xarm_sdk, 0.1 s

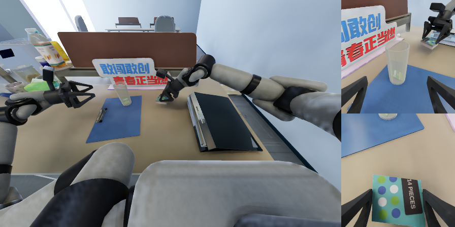R 493 102 73, 15 68 -72, 97 -22 0, 65. L 443 430 136, 57 -81 -13, -82 -58 0, 83. Base. Camera 64 62 383, 69 0 -72, 0 -100 0
right.set_servo_cartesian([493.5, 102.1, 72.9, -179.8, -44.1, 77.0])
right.set_gripper_position(616)
left.set_servo_cartesian([443.3, 430.0, 136.3, 178.0, -82.3, -52.7])
left.set_gripper_position(783)
base.move(0.0, 0.0, 0.0)

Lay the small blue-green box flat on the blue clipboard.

right.set_servo_cartesian([485.3, 116.1, 73.2, -180.6, -44.3, 79.4])
right.set_gripper_position(567)
left.set_servo_cartesian([443.2, 429.8, 136.3, 177.9, -82.3, -52.6])
left.set_gripper_position(794)
